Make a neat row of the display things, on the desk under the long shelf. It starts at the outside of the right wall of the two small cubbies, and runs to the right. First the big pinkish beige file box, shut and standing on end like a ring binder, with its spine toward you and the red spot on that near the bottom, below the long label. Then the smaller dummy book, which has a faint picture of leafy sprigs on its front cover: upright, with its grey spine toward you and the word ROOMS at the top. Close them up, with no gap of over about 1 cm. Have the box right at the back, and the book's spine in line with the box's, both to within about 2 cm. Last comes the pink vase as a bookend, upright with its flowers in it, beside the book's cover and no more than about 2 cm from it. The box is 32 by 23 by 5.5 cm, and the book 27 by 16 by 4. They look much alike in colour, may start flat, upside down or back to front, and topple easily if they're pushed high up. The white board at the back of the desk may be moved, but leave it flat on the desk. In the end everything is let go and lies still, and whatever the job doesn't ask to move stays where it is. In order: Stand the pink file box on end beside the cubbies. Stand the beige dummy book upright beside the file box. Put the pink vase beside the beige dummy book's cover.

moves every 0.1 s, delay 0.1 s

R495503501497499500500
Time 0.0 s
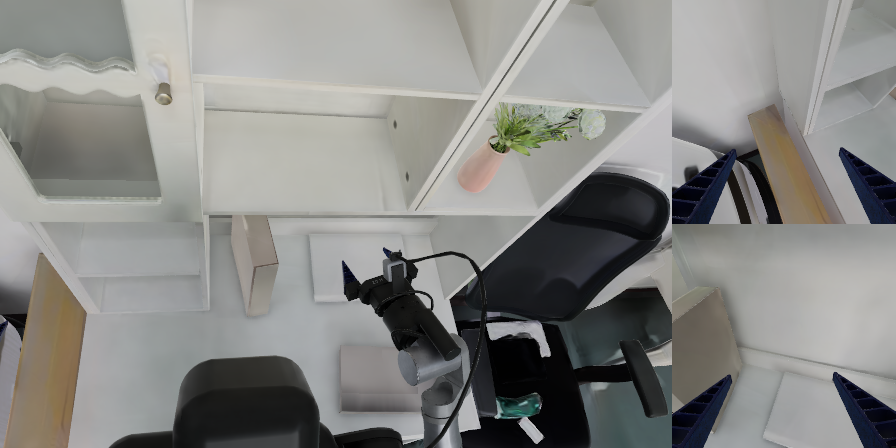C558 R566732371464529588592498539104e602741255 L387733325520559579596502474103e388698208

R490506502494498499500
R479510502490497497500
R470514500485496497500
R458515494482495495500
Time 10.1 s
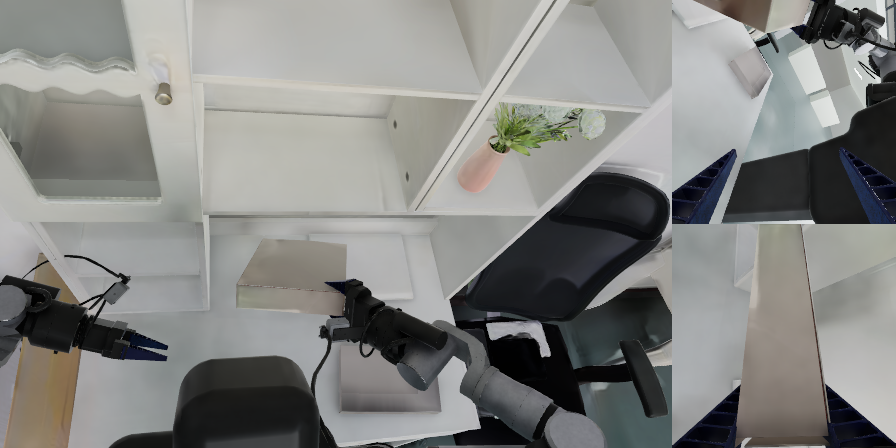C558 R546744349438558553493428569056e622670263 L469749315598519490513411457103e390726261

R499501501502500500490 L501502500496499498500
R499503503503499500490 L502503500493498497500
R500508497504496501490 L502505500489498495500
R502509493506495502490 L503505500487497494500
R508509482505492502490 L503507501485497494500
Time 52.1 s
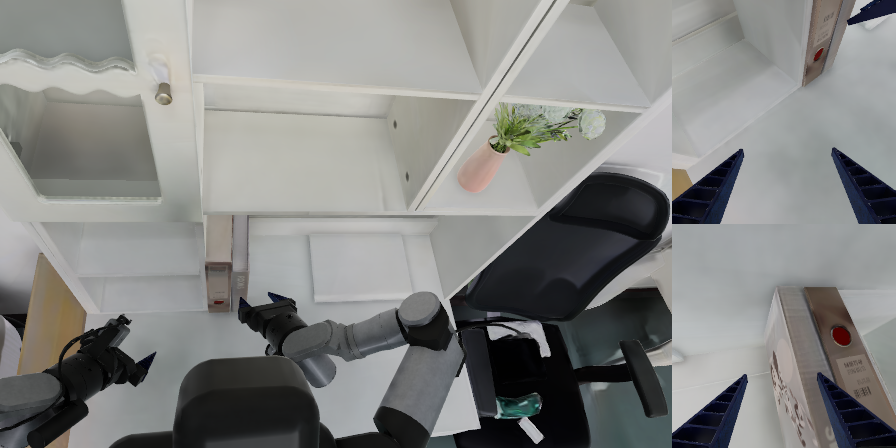C558 R512785361462568563408478468072e593696314 L449780329542564564583500444089e379687259

R543467495500501511500
R550462500501502509505e556473449
R548460501502501507505e548472444
R547457503503501505505
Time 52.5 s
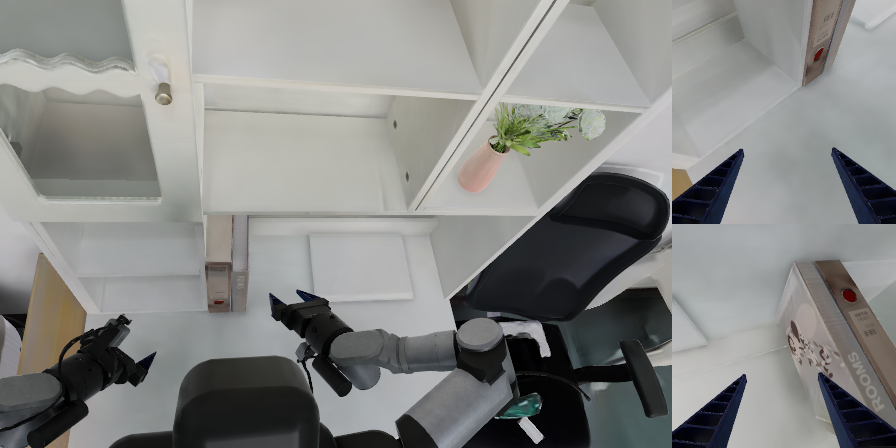C558 R531769360454561564411467468076e611686297 L449780329542564564583500444089e379687259

R547458503503501504500
R545456503503501502500
R546457503502502500500
R543453504503502499505
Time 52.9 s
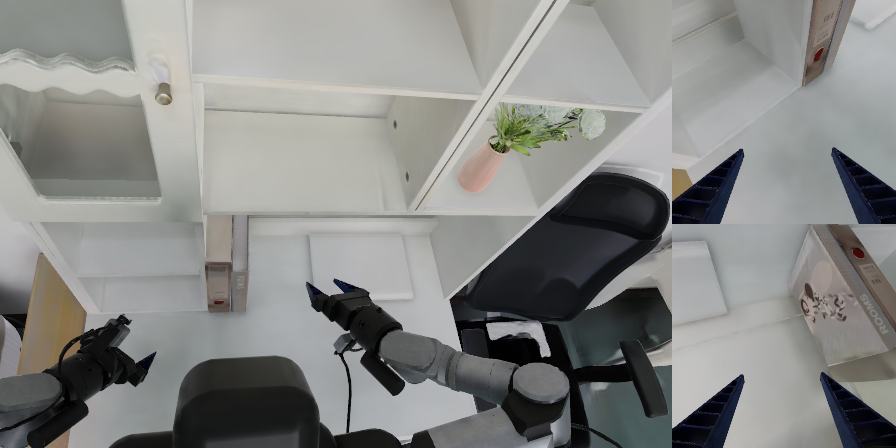C558 R550751362453557567412464468079e620672275 L449780329542564564583500444089e379687259

R543452504503503498505
R542450504503504497500
R542449503503504496500
R541450501502505495500
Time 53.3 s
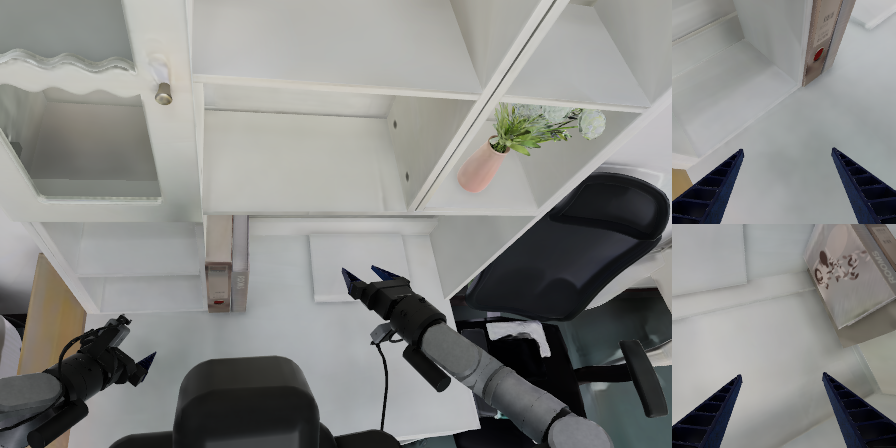C558 R567730363458556571410469471083e619661256 L449780329542564564583500444089e379687259

R541449501502506495500
R539449501502507494505
R540448502502508494505
R538448502502508493500
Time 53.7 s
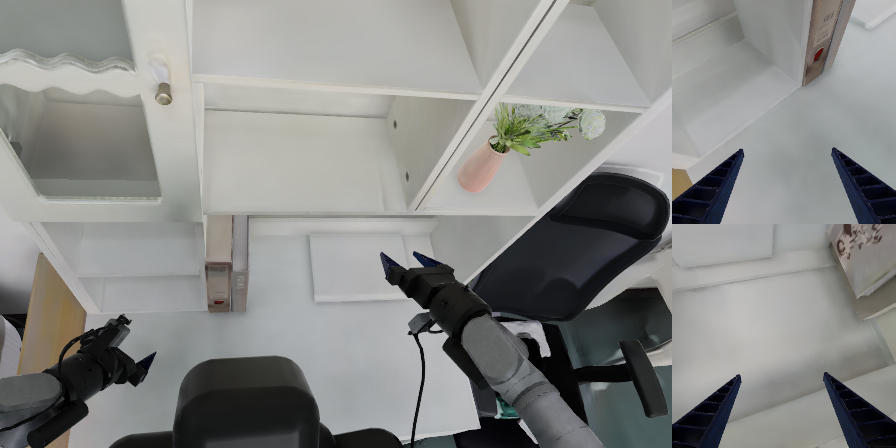C558 R584709363469557576405477479087e612651244 L449780329542564564583500444089e379687259

R538447503503509492500
R536447507503510492500
R534447511503511492500
R531448518503512492500
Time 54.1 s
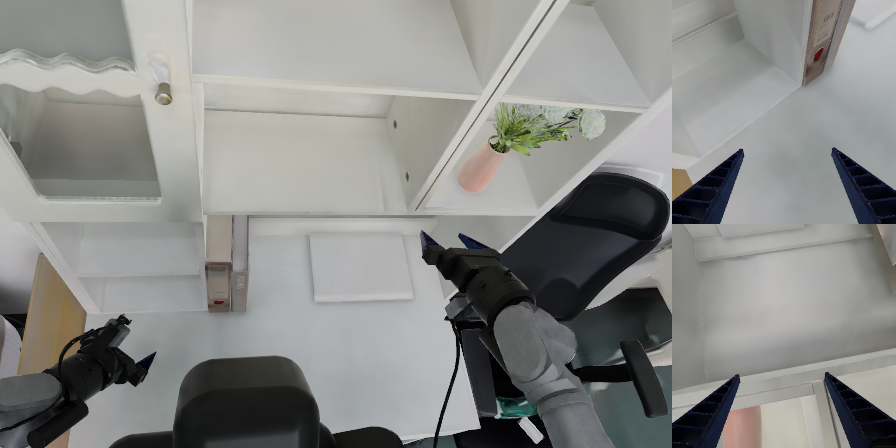C558 R599686366487556582401488492087e603641241 L449780329542564564583500444089e379687259

R528450524503512492500
R522458528503511493500
R518465529504511493500
R512476522503508495500
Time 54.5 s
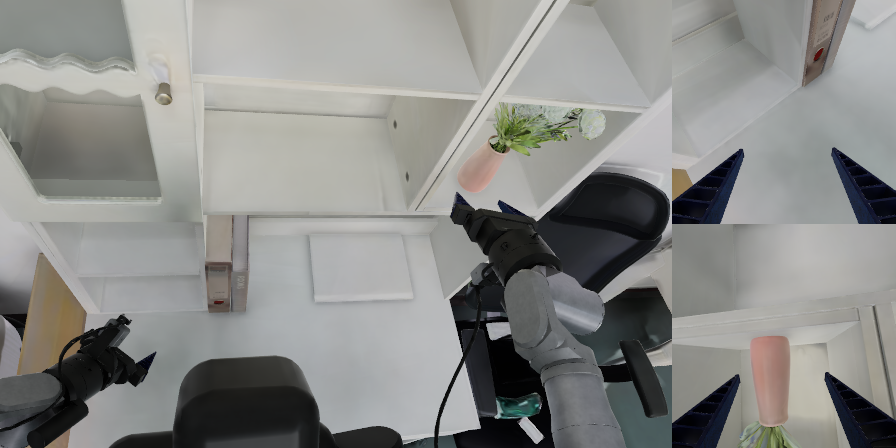C558 R608667377506552585400498509087e593631247 L449780329542564564583500444089e379687259

R507485514501505497500
R504494507
R502499502
hold
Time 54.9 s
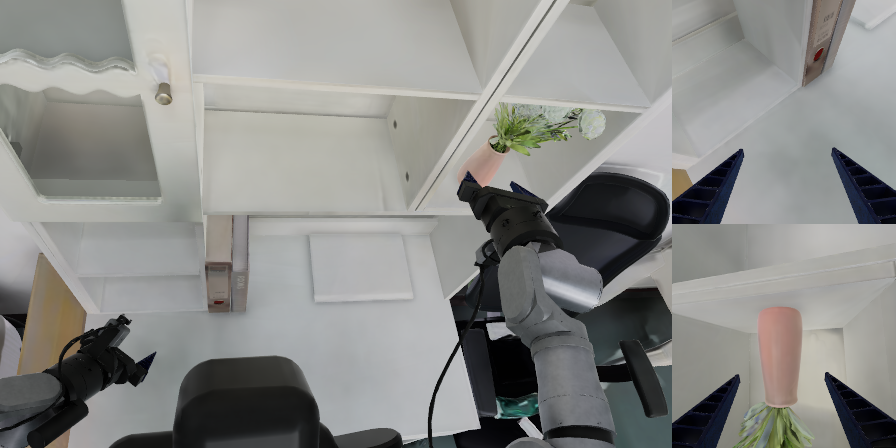C558 R610663380511550586401500513087e588628253 L449780329542564564583500444089e379687259

hold
R502501506
R503501512
R503502519
R504502522
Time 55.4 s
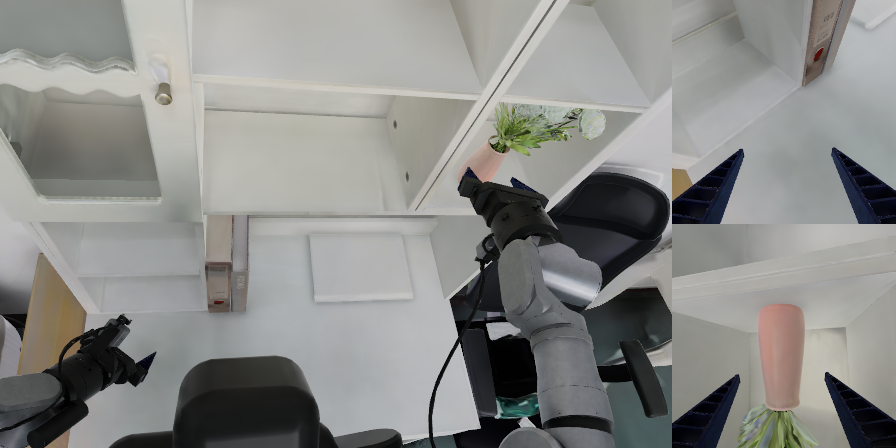C558 R611663385512550586401500513087e589628257 L449780329542564564583500444089e379687259

R504502522
R503502519
R503502515
R503502511
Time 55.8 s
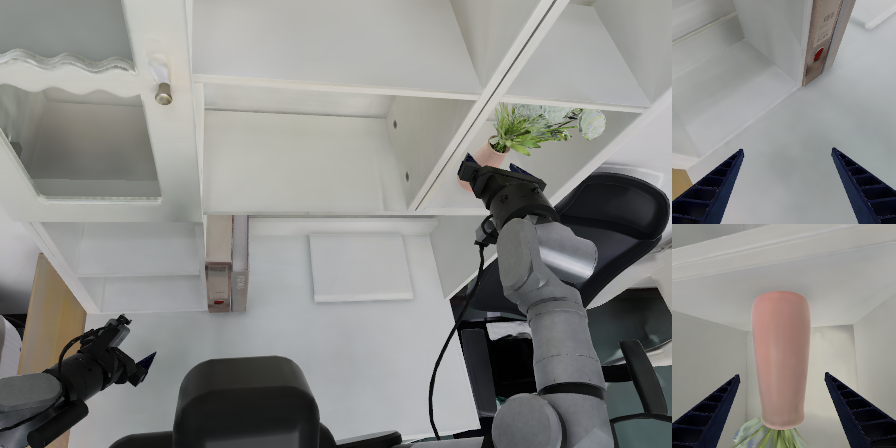C558 R612664393512550586401500513087e590629264 L449780329542564564583500444089e379687259

R502502509
R501502508
R501502507
R501501504500500500460
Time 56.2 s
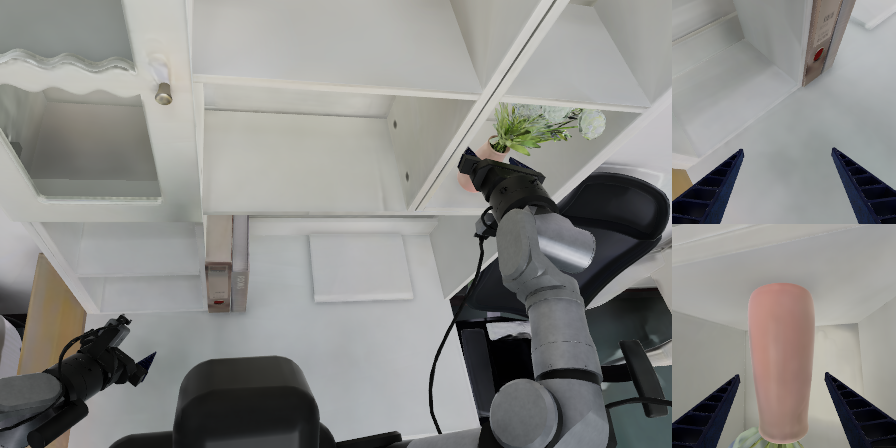C558 R613664396512550586401500513087e590630267 L449780329542564564583500444089e379687259

R501501501500500500460
R500501500500500500460
R500501500500500500460
R501501500500500500460
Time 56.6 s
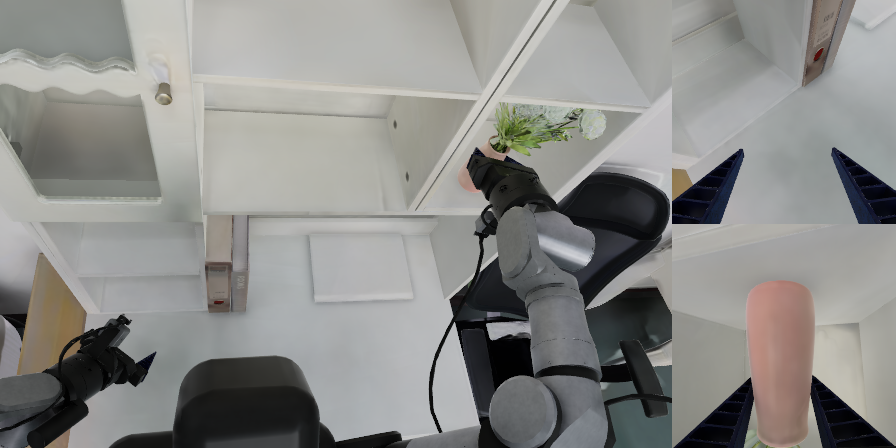C558 R613664397512550586401500513052e591630268 L449780329542564564583500444089e379687259

R501501500500500500460
R500501500500500500460
R500500499
R500498497
R499497496
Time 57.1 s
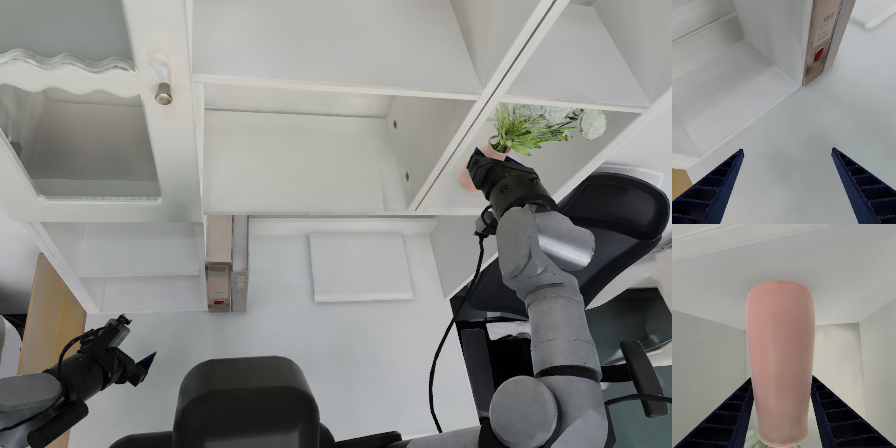C558 R613664396511550586401500513052e591630268 L449780329542564564583500444089e379687259

R498495496
R498495498
R499496500
R499496500
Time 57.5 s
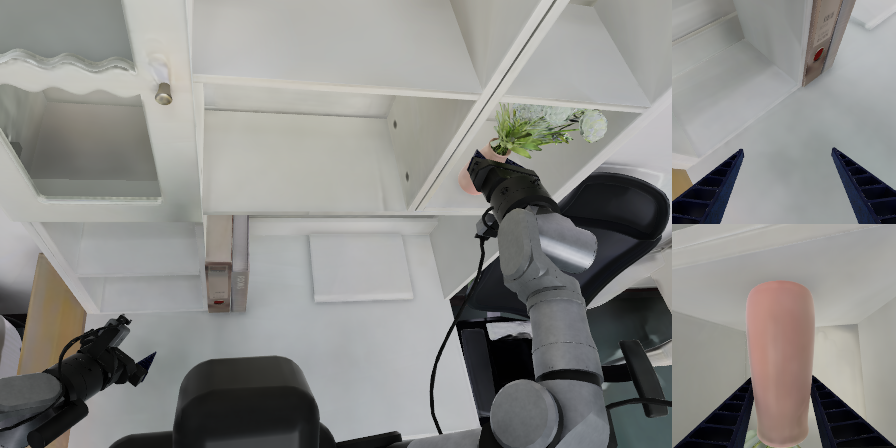C558 R613664395511551585401500513052e590630267 L449780329542564564583500444089e379687259

R499496500
R499496501
R499496501
R499496501
R500496501
R500497500
hold
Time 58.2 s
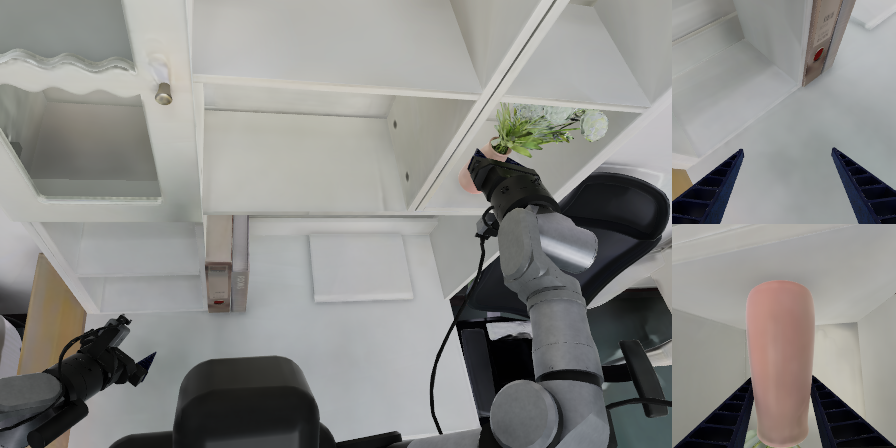C558 R613663395511551586401500513052e590630266 L449780329542564564583500444089e379687259

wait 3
R500500495
R500500490
R501500481
R501500474
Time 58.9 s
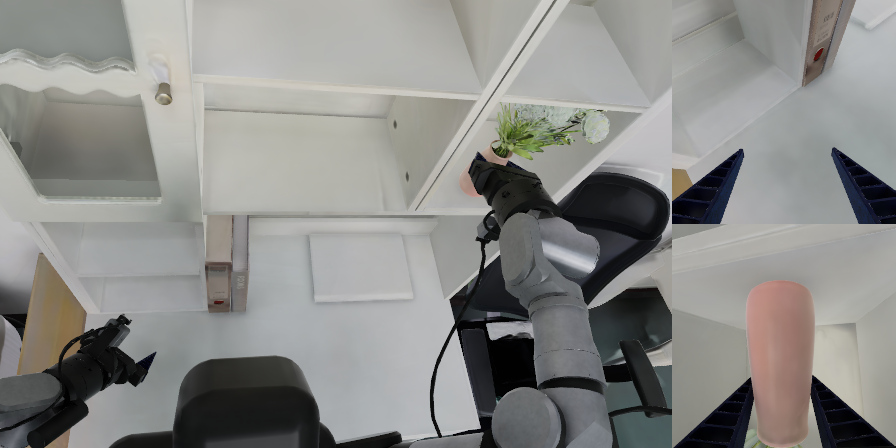C558 R613663391511551586401500513052e590629261 L449780329542564564583500444089e379687259

R502500464
R502499458
R503500451
R502502446
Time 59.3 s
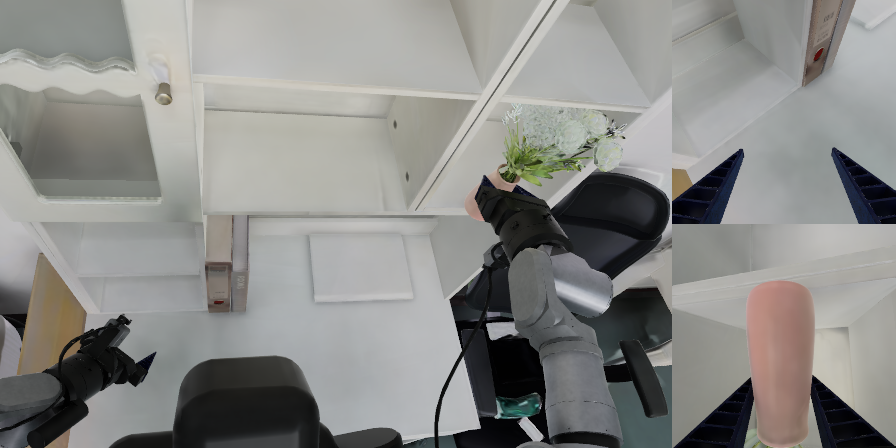C558 R614663374512550586401500513052e590630246 L449780329542564564583500444089e379687259

R503515455
R504528465500499500490
R503550480500498500490
R503562492501498500490
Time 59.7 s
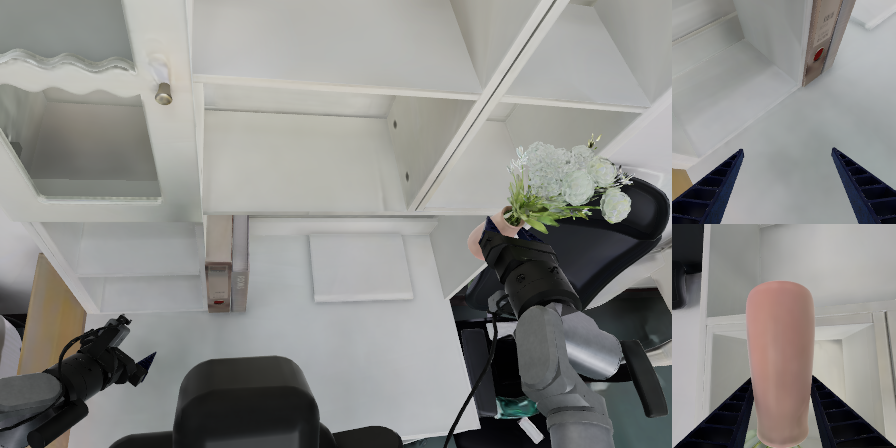C558 R616673359512549587401501513052e592635233 L449780329542564564583500444089e379687259

R499573494499497501490
R498572493499496501490
R496571491499496501490
R494571490499495501490
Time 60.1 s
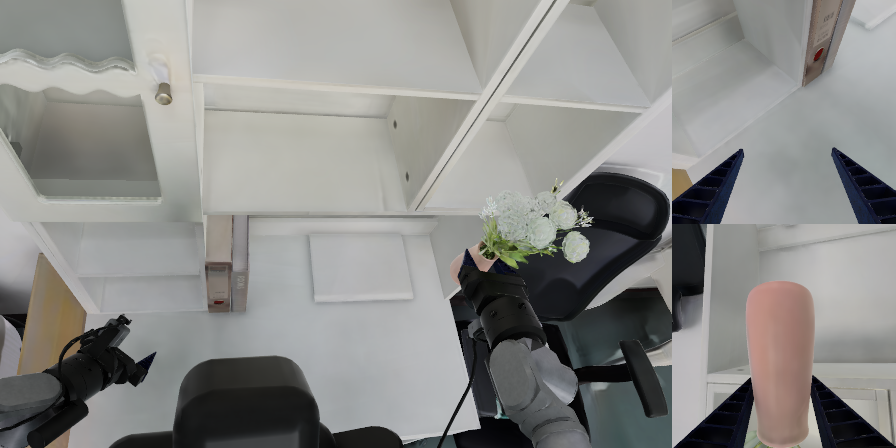C558 R616702356507549587400501508052e602643232 L449780329542564564583500444089e379687259

R490568488499494501490
R486566486500493502490
R481558486500492502490
R478551488500491502490
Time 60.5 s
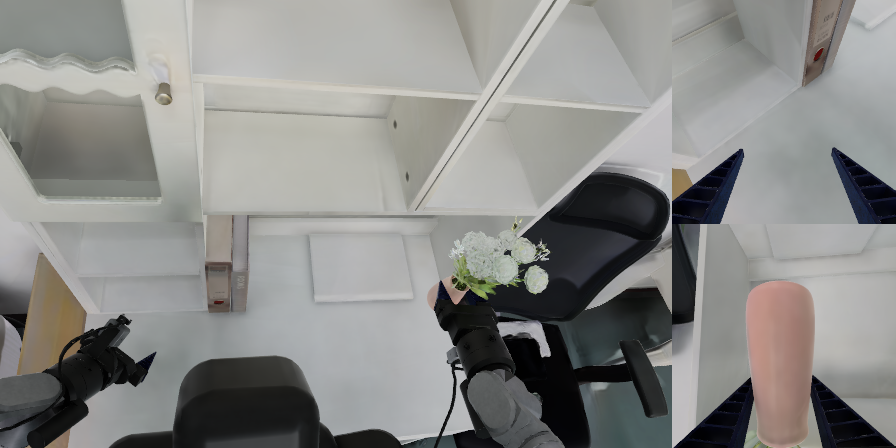C558 R611729351498550587400501498052e613656236 L449780329542564564583500444089e379687259

R468547494500488501490
R461547499500486501490
R451547504498483500490
R448542511498482499490
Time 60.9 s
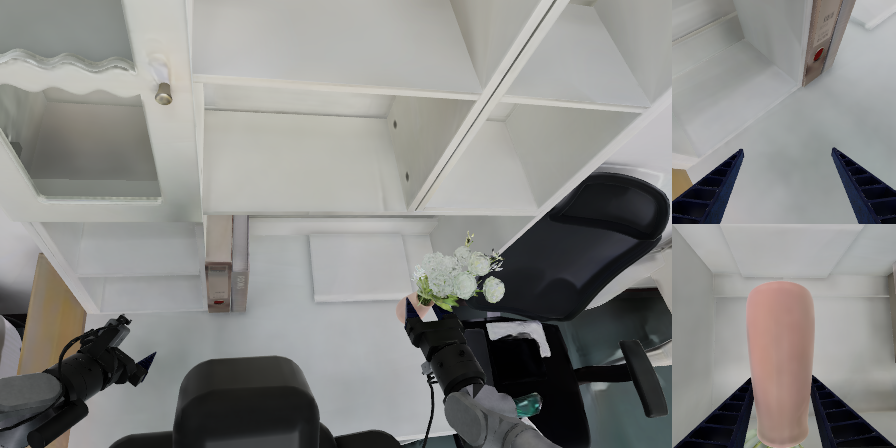C558 R596747351481549585403500478052e619663250 L449780329542564564583500444089e379687259

R441531521500481500490
R440527524500481500490
R438519528501481500490
R437517528501482500490
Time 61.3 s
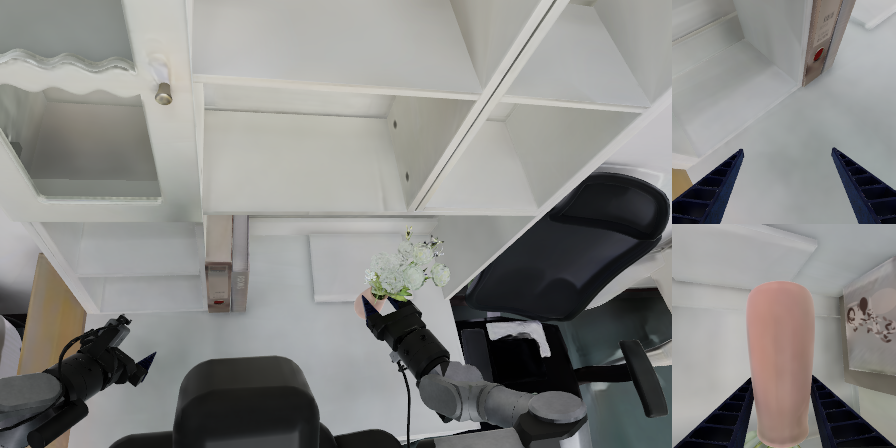C558 R571759361459550576412500452052e621673272 L449780329542564564583500444089e379687259

R436515526501482500490
R435514525500482500490e491534535
R435515523500483500490e488538532
R434519522500483501490e481538538
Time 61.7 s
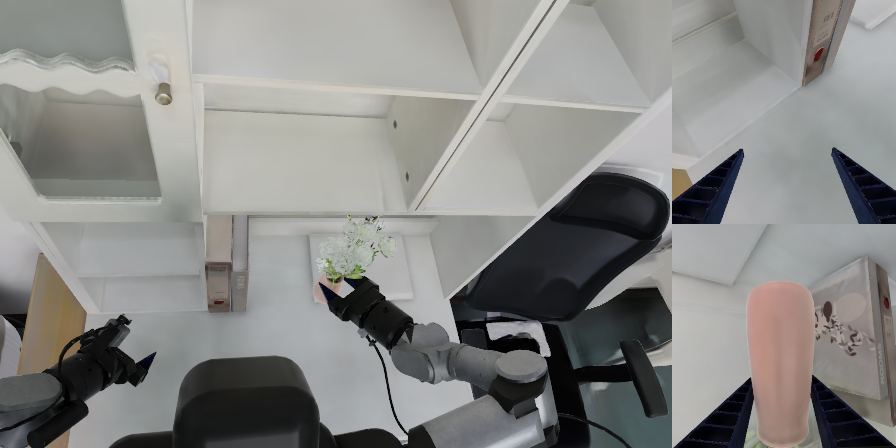C558 R546766371441550564427501432052e616684290 L449780329542564564583500444089e379687259

R439522516501482501490
R451526513501482499490
R466531508500483499490
R477532506500483498490
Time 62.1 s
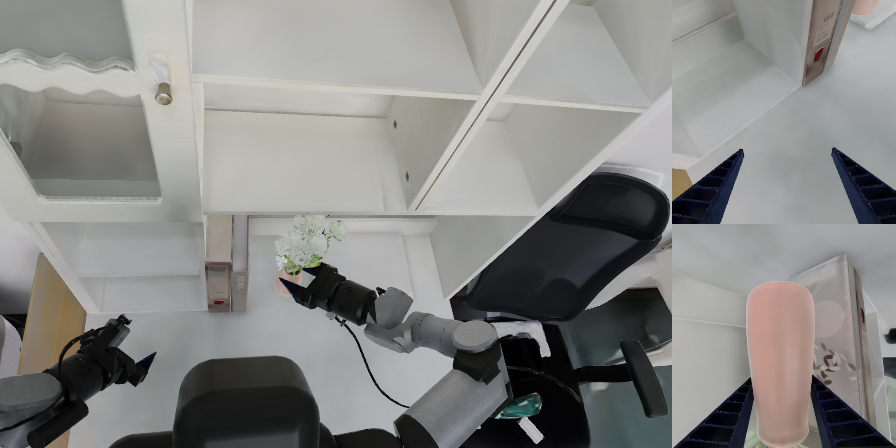C558 R523776375426549546447499415052e604696305 L449780329542564564583500444089e379687259

R488535501500484498490
R490532499501484499490e470534514
R489525498501490499490e481531504
R487516500501496500490
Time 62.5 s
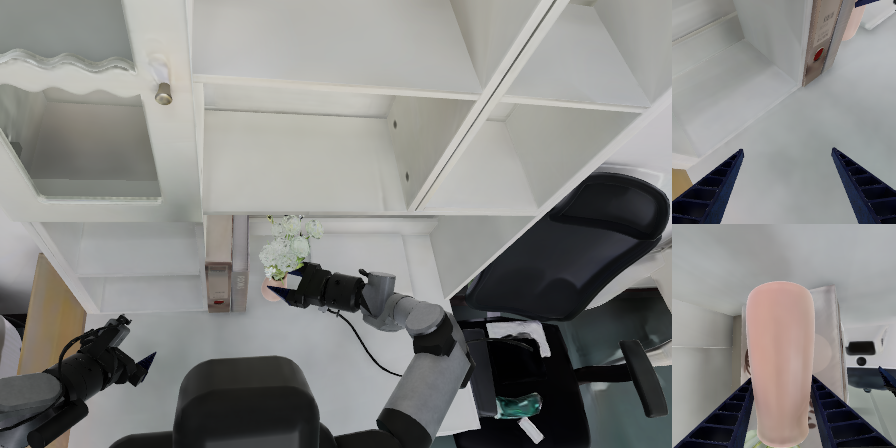C558 R519789375419551530466501406052e592705314 L449780329542564564583500444089e379687259

R482508498
R481507496
R486506497
R490506497e500512495
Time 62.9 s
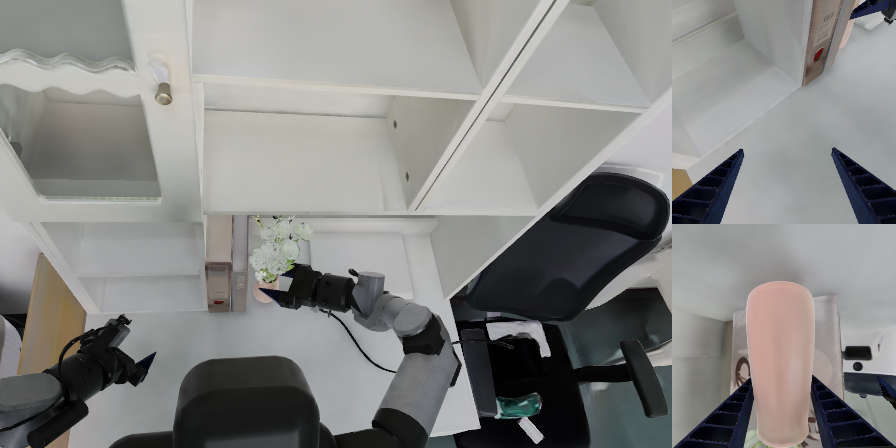C558 R513792375418550528468501405052e589710314 L449780329542564564583500444089e379687259

R494505498e503512494
R497503500
R497501499
R497501498
